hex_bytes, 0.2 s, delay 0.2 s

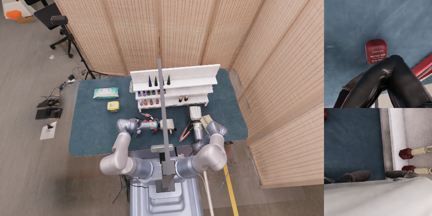R 196 1181 586, -52 70 48, -1 -57 82, 25, tips -12 93 115, -30 117 140, -36 77 107, -45 70 82, -59 66 70. L 63 1270 447, 30 91 -29, 95 -26 19, 21, tips -1 92 113, 17 114 143, 21 79 91, 37 76 80, 50 77 62. Camera 1289, 0 89 46, 100 0 0

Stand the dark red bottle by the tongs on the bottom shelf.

8C177082A93080C5A9A5A8008008008008008008008008008008008008008008007C86936396A589E63FB79800800800800800800800800800800800800800800800
